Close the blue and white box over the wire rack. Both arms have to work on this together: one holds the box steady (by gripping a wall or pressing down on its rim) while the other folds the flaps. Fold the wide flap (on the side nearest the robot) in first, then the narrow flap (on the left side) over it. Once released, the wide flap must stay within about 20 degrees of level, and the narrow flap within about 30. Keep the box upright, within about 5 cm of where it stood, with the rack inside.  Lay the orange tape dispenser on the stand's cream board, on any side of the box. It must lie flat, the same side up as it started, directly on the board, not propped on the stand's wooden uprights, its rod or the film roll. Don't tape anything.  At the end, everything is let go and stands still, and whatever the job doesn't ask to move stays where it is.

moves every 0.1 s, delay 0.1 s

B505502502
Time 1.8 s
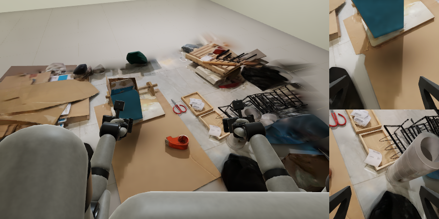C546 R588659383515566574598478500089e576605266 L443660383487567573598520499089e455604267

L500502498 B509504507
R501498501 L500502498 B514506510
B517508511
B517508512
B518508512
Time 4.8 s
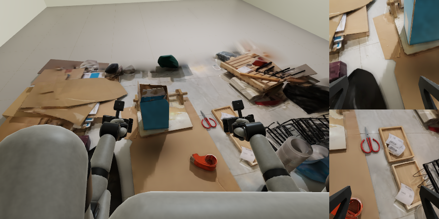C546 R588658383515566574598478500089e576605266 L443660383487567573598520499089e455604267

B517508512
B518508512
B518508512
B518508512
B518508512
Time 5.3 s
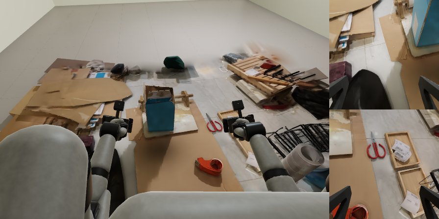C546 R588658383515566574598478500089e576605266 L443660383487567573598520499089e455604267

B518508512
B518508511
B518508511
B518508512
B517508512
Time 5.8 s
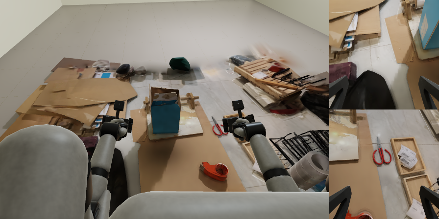C546 R588658383515566574598478500089e576605266 L443660383487567573598520499089e455604267

B517508512
B517508512
B513505508
B509503505
B505502502
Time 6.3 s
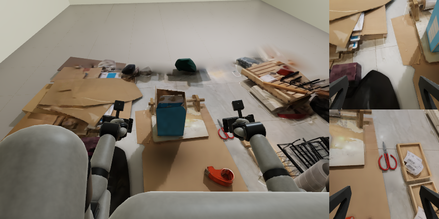C546 R588658383515566574598478500089e576605266 L443660383487567573598520499089e455604266

hold
hold
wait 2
R498515499494500502500
R496531498488499503500
R497532496488500503500
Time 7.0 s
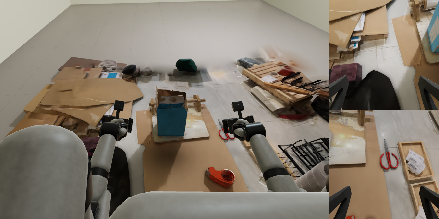C546 R589663381514570570598479502089e576604268 L443660383487567573598520499089e455604267

R493526501489499504500
R493530501488499504500
R495527499489499503500
R493526500489499503500
R493529502488499504500
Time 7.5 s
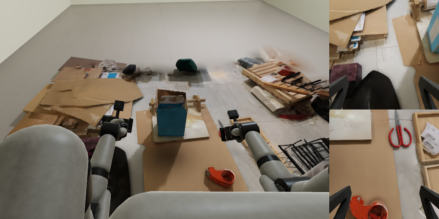C546 R587681378508585551599486507089e573597282 L443660383487567573598520499089e455605267

R493524503490499504500
R491518502493499504500
R485508510495498503500
R486519504494498503500e481522509 L500503501
R496522501493500502500e486524508 L499508498
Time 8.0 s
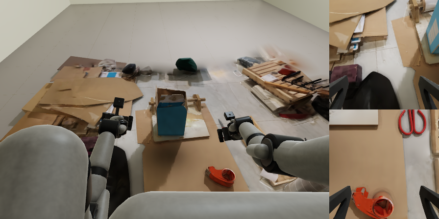C546 R584685380503592540599493510089e566584297 L444654384488566574598520499089e454604266

R498522499494500502500e488525507 L498506498
R498516502495501501500e491519507
R489520501496499503500 L499496501
R491515504496499502500 L500495501
R497515500495500501500 L500496500
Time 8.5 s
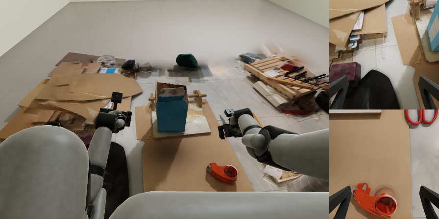C546 R585682378501595531599496510089e564582300 L443646383487567573598519499089e453604265

R497522496495499502500 L500496501
R497518500495499502500 L500495501
R499515500495500500500e497523505 L500495501
R500515502494500500500 L501498499
R498524505500499501500 L501499498
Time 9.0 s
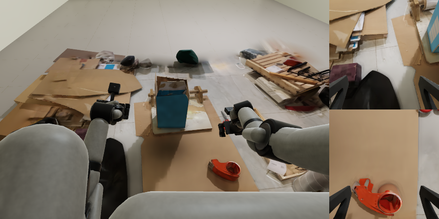C546 R584677377499598522599499511089e564579302 L443634383487567573598519499089e451603267

R497523505500500501500 L500497500
R498529506 L500497500
R498533504500500500500 L501498499
R498535507503500500500 L501498499
R499535507505500500500 L500497500
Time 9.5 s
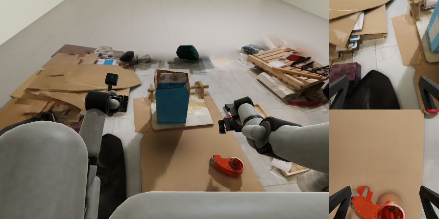C546 R584675380498597525599499511089e563577302 L443622383487567573598520500089e449600269

R500525506502500500500 L501496500
R499519502503501501500 L502497499
R499517500506501501500 L500497499
R502513496507500501500 L500495499
R497512482505500501500e489549458 L500494499
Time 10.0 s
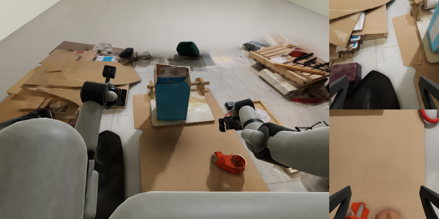C546 R585675383498594534599499511089e563583298 L443616383487567573598520500089e448600271

R494516466505500502500 L500495499
R492515465502493502500 L501496500
R495514467498486500500 L500498500
R501510473497482498500
R508502480499482497500
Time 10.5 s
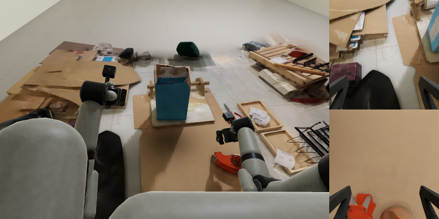C546 R580681371488592537596502527089e562603277 L443616383487567573598520499089e448600271

R505503480499482498500
R502503480499482498500
R502507476498482498500
R501506478498481498500
R502504479498481498500
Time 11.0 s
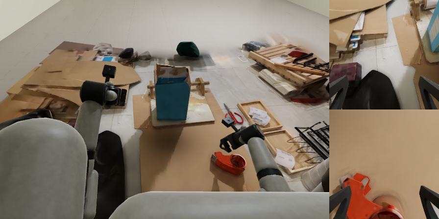C546 R580681364479592533585500553089e572605267 L443616383487567573598520499089e448600271

R502503479499482498500
R501504479499482499500
R500505478498481499500
R499504480498483499500
R500502484499486499500
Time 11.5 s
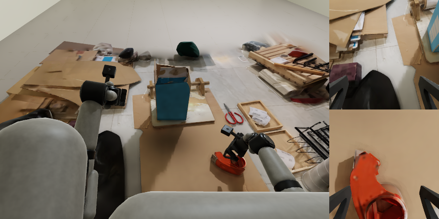C546 R580682355472593524564500577089e581605260 L443616383487567573598520499089e448600271

R500502487499488500500
R499502491499493500500
R499502492499495500500
R498502491499493500500
R498502489499491500500
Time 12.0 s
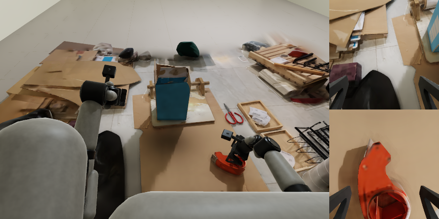C546 R579683351469593519551500586089e586603257 L443616383487567573598520499089e448600271

R500502490500492499500
R499502491500493499500
R499501493499496500500
R499500496
hold
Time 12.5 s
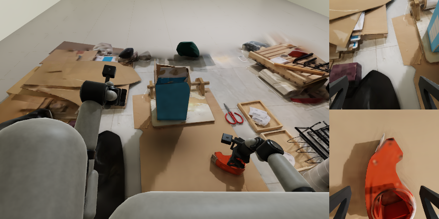C546 R579684348468594515542500591089e588602257 L443616383487567573598520499089e448600271

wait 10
R495511503500496500500
R490521506501493500500
R493518506500495499500
R494511509
R498512507
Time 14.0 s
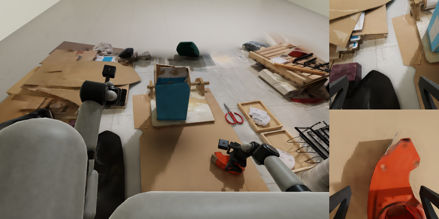C546 R577692346467594510535502594089e587602260 L443616383487567573598520499089e448600271

R500513505
R498507504
R499504505
R499504506
R499506505
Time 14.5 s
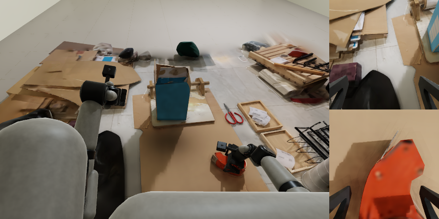C546 R577698346467594510535502594089e584602265 L443616383487567573598520499089e448600271

R499505505
R499505505
R500505505
R500503505
R500500505
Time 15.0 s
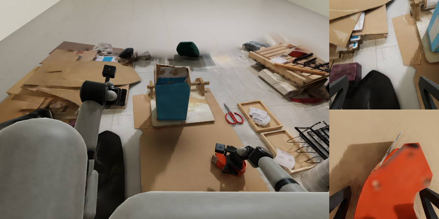C546 R576702346467594510534502594089e582601268 L443616383487567573598520499089e448600271

R501498505
R501497505
R502497504
R502497505
R501497504
R500498503
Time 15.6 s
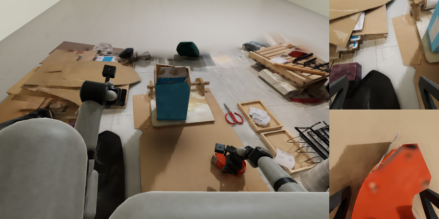C546 R576702347467594510535502594089e582601269 L443616383487567573598520499089e448600271

hold
hold
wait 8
R500499499500500501492
R500498500500500500492
R500498500500500500485
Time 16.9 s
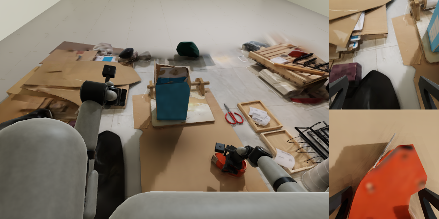C546 R576702347467594511535501594081e582601269 L443616383487567573598520499089e448600271

R499498500500500500485
R500499499500500500485
R500499499500500500485
R500499499500500500492
R500498500500500500492
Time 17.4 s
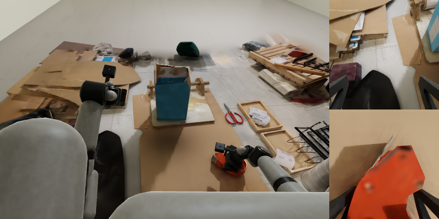C546 R576701348467594511535501594073e582601268 L443616383487567573598520499089e448600271

R499480501500503500492
R498461501500506500490
R496466499500510500490
R499486494499516500490
R494495494499518501490
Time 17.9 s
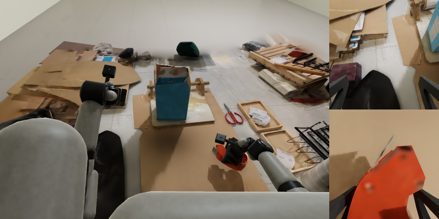C546 R575688351470594517546498589073e584603261 L443616383487567573598520499089e448600271

R494498495499519501490
R490495501500519501490
R492495502500519501490
R493494504501519500490
R494495503501519500490
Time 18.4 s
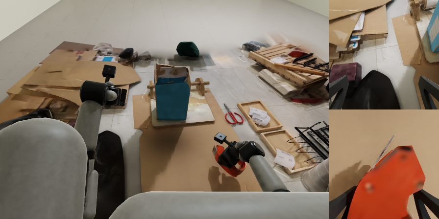C546 R572687349477594525574500567073e575608256 L443616383487567573598520499089e448600271

R492496503501519500490
R492498501500519501490
R492498501500519501490
R493496503500519500490
R493496503500519500490
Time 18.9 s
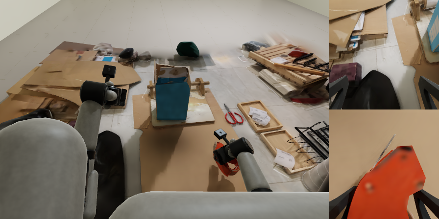C546 R569686351487594532592500539073e563611257 L443616383487567573598520499089e448600271

R492497503501519501490
R493497502501519501490
R492498501500519501490
R493498501500512501490e486497505 Le500499500
R495499500500504501490e502498501 Le500499500
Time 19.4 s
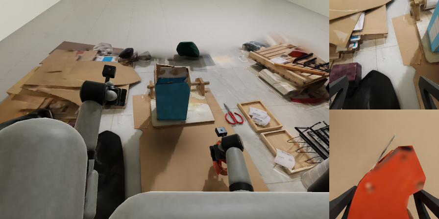C546 R566685352496594535599500512073e551611259 L443616383487567573598520499089e448600271

Re510499499 Le500499500
R501500498499507499490
R498499500499507499490e493497504 Le500499500
R494498502500504501490e499498502 Le500499500
R497499501e507499500 Le500499500
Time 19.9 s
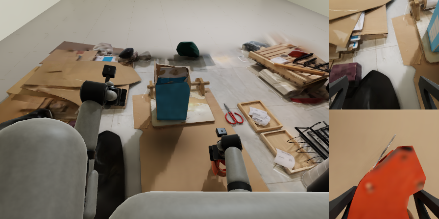C546 R565686351499594534600501502073e549611260 L443616383487567573598520499089e448600271

R499498502e509499500 Le500499500
R500498501500507499490
R499498500500507499490
R495499500500504501490
R498500499
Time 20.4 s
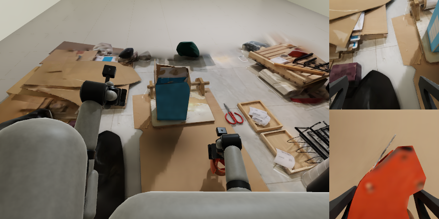C546 R565685352502594535600500497073e549610261 L443616383487567573598520499089e448600271

hold
hold
hold
hold
hold
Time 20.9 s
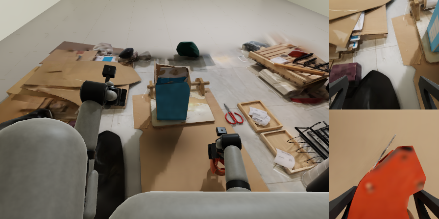C546 R565685352502594535600499496073e548610261 L443616383487567573598520499089e448600271

hold
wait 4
B505500500
B510500500
B515500500
B518500500
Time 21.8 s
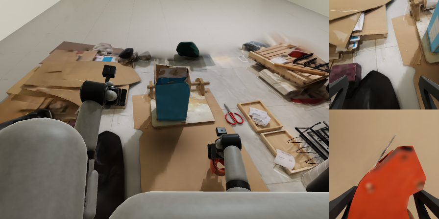C546 R565685351502594535600500496073e548610261 L443616383487567573598520499089e448600271

B519500501
B519500501
B519500501
B519500500
B520500500
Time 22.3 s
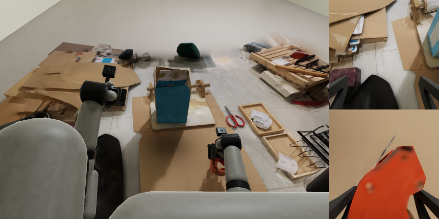C546 R565685351502594535600500496073e548610261 L443616383487567573598520499089e448600271

B520500500
B520500501
B519500501
B519500500
B519500500
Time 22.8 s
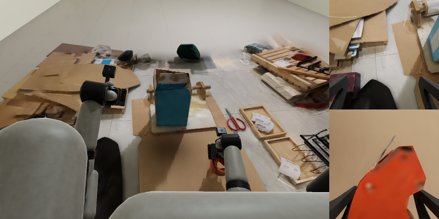C546 R565685351502594535600500496073e548610261 L443616383487567573598520499089e448600271

B519500501
B519500501
B519500501
B519500500
B520500500
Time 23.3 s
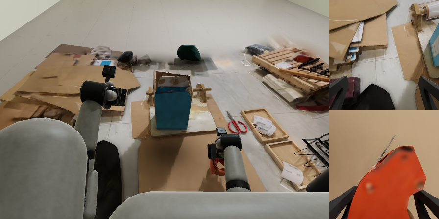C546 R565685351502594535600500496073e548610261 L443616383487567573598520499089e448600271

B520500500
B520500501
B519500501
B519500500
B519500500
